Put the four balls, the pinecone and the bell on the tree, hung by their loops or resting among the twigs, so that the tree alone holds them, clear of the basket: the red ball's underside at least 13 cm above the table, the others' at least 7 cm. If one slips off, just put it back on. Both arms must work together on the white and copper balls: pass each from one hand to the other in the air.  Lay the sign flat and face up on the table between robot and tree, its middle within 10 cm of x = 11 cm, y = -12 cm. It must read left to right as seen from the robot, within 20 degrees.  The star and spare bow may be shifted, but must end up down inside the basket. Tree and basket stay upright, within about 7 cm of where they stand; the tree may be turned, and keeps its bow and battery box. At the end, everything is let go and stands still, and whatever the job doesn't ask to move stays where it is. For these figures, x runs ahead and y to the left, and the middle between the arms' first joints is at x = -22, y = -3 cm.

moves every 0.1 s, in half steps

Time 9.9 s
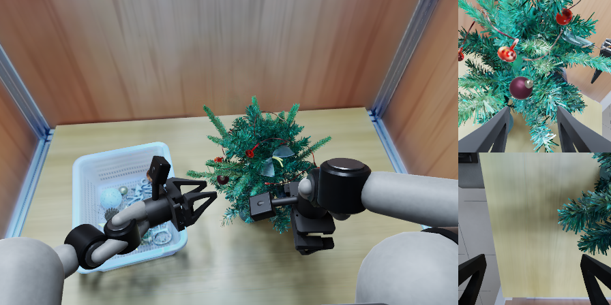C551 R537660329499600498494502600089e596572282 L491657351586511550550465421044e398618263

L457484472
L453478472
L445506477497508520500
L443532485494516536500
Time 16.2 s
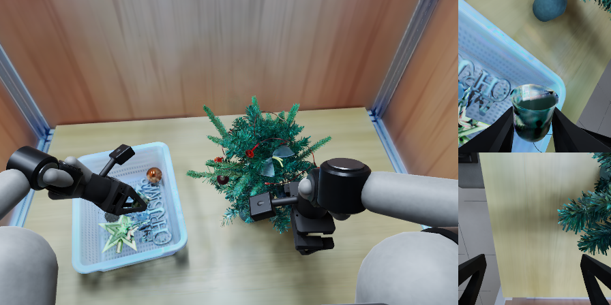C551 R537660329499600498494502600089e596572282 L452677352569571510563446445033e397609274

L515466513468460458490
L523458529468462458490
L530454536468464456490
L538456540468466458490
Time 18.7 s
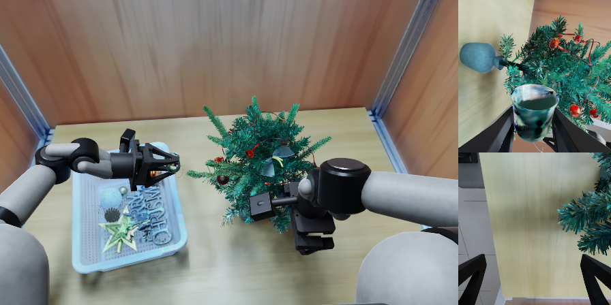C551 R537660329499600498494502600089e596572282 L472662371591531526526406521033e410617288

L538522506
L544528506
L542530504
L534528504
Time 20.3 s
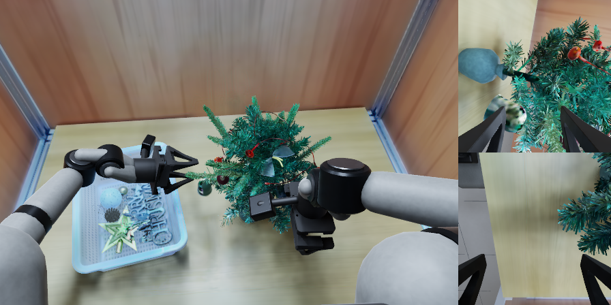C551 R537660329499600498494502600089e596572282 L481670374592531526526406521050e418621293

hold
hold
hold
hold
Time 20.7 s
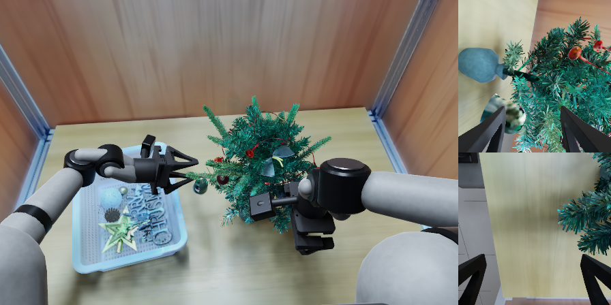C551 R537660329499600498494502600089e596572282 L481670374592531526526406521050e418621293

hold
hold
hold
hold
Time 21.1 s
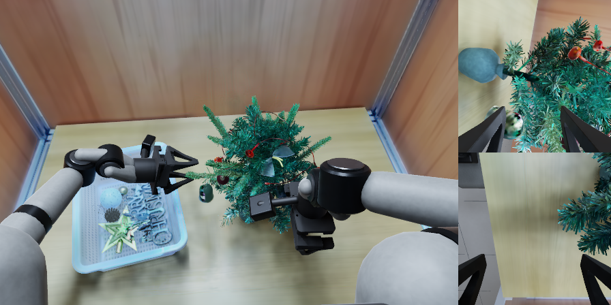C551 R537660329499600498494502600089e596572282 L481670374592531526526406521050e418621293

hold
hold
hold
hold
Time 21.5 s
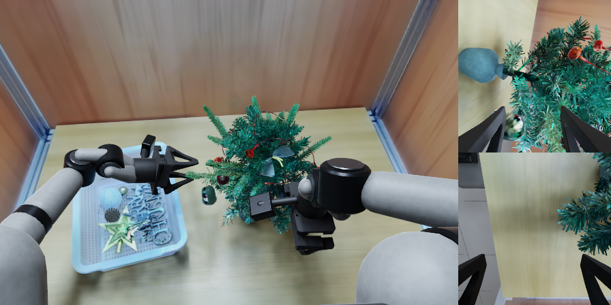C551 R537660329499600498494502600089e596572282 L481670374592531526526406521050e418621293

hold
hold
hold
hold
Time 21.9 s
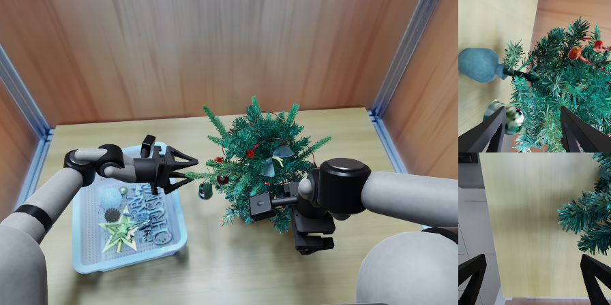C551 R537660329499600498494502600089e596572282 L481670374592531526526406521050e418621293

hold
hold
hold
hold
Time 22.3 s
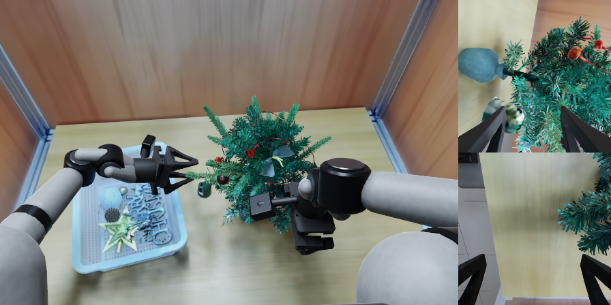C551 R537660329499600498494502600089e596572282 L481670374592531526526406521050e418621293

hold
hold
hold
hold
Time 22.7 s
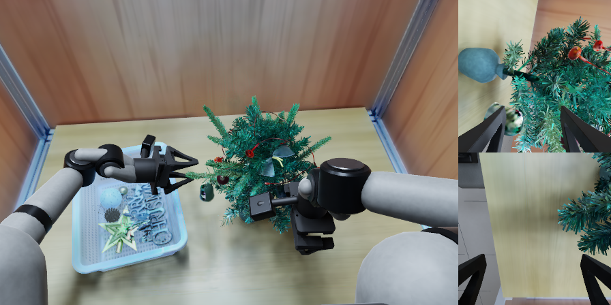C551 R537660329499600498494502600089e596572282 L481670374592531526526406521050e418621293

hold
hold
hold
hold
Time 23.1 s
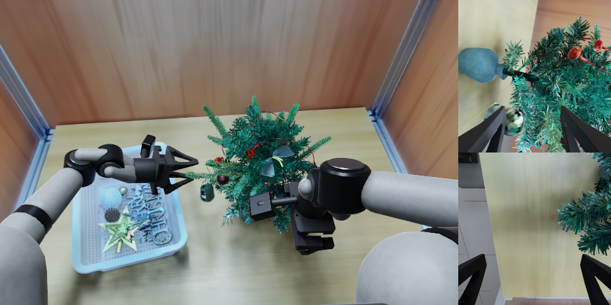C551 R537660329499600498494502600089e596572282 L481670374592531526526406521050e418621293

hold
hold
hold
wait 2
L482496495
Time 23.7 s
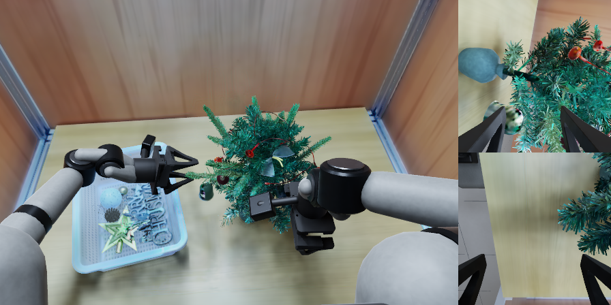C551 R537660329499600498494502600089e596572282 L481670374592531525526406522050e417621293

L466492492
L444488491
L436480491
L442482489510506505500
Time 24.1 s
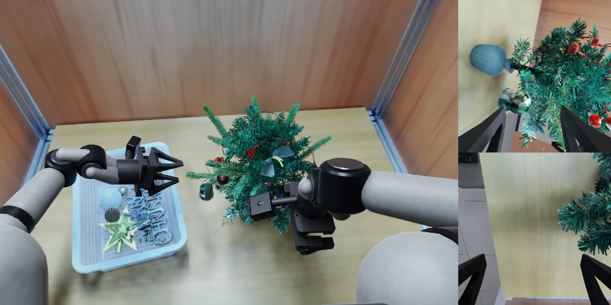C551 R537660329499600498494502600089e596572282 L471669372591532525527406522050e414619291

L451488487517516511500
L461498486527528519500
L469500484531534526500
L471498486535536528500
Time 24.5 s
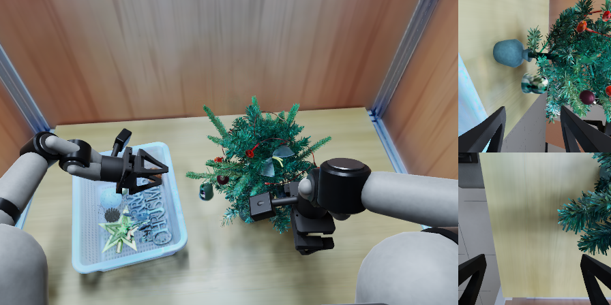C551 R537660329499600498494502600089e596572282 L463670368589542514543410498050e411615291

L471496488537538528500e474450503
L465504488535540530506e474444503
L462504490535542530506
L462500494535546528500
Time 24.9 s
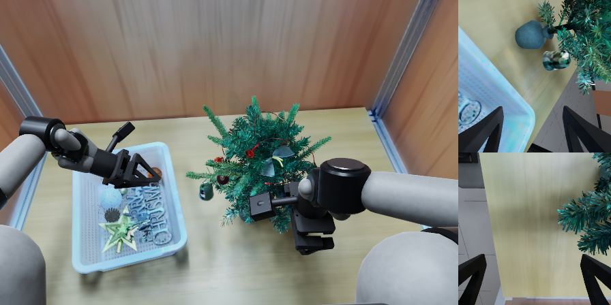C551 R537660329499600498494502600089e596572282 L456672366581559501555425464055e407606291

L465504488533552530500
L465510488531554530500
L466508492531556528500
L466512494529556526500
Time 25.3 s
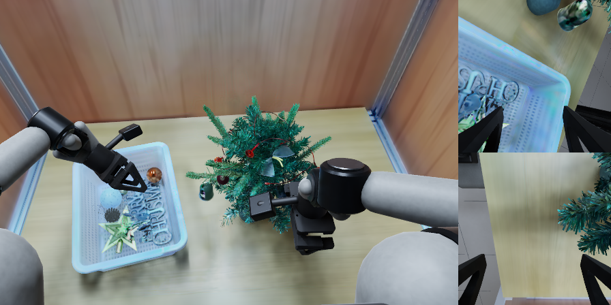C551 R537660329499600498494502600089e596572282 L449675364564576488549448430055e406599292

L466514494529558526500
L468518496527560523500
L468520496525560521500
L468524496523560521500
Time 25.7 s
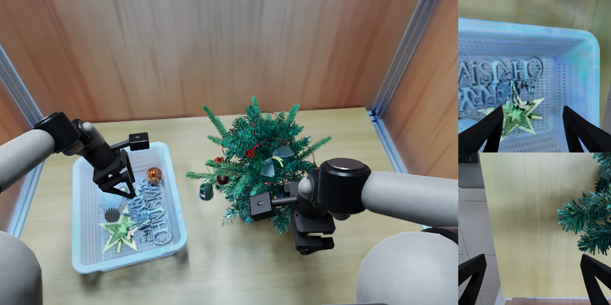C551 R537660329499600498494502600089e596572282 L443679364543589483521471407055e406596292

L462530496521560521500
L460532498521560521500
L462532500523560523500
L464534500521560523500
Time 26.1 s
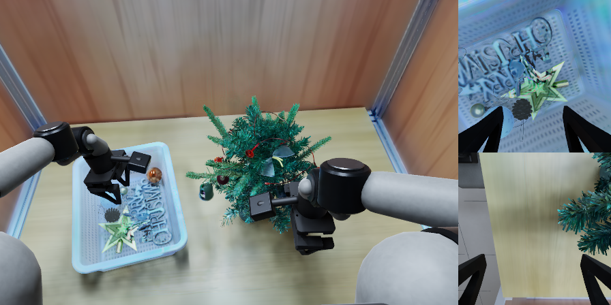C551 R537660329499600498494502600089e596572282 L436685364524596484489486402055e406596292

L464534504521558525500
L462534508521558525500
L470536508521560525500
L471534511521560525500
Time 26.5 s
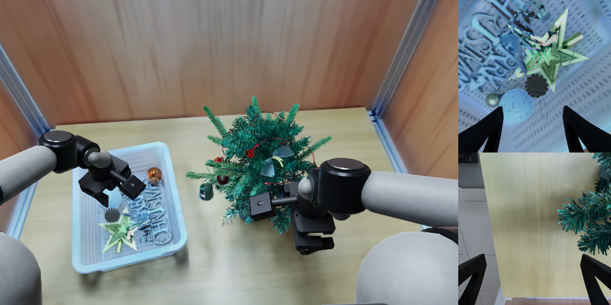C551 R537660329499600498494502600089e596572282 L428692366498600496447496415055e407597293

L476534507521560525500
L478544507513542517500
L478558505506524508500
L486550503502510502500
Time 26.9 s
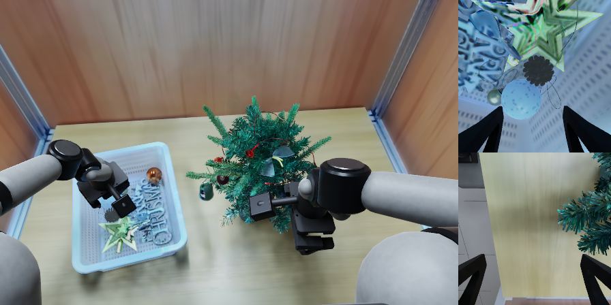C551 R537660329499600498494502600089e596572282 L422701369487599507428496430055e409600294

L498540492
L506518496
L504506500
L500504498
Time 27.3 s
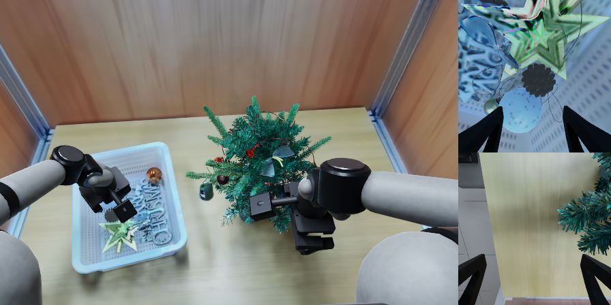C551 R537660329499600498494502600089e596572282 L423704369488599507428496431055e411602295

L500504496
L500504496
L500504496
L500502496
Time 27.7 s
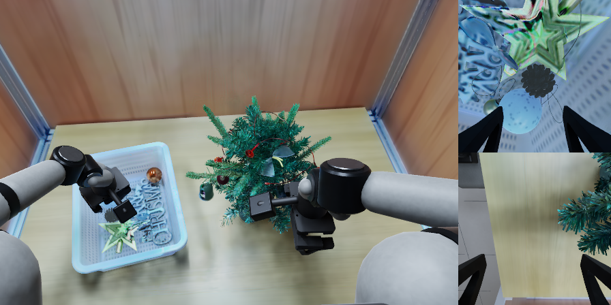C551 R537660329499600498494502600089e596572282 L423704369488599507427496431055e411603295

hold
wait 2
L496516496
L494530494
L494544492
